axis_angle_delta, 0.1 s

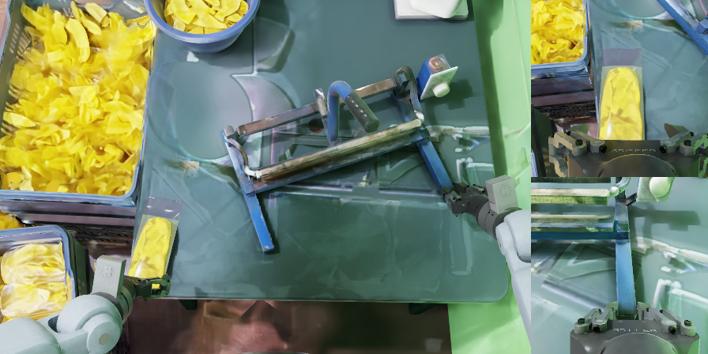R 507 -406 33, 57 18 -80, 30 -95 0, 27. L 321 263 94, 44 -8 -89, -19 -98 0, 102. Camera 115 14 1306, 32 -1 -95, -2 -100 0

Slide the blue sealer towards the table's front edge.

right position: -1.3 1.4 0.9; rotation: 0.26 -0.81 -0.52 1.9; gripper: 0.0
left gripper: 10.3
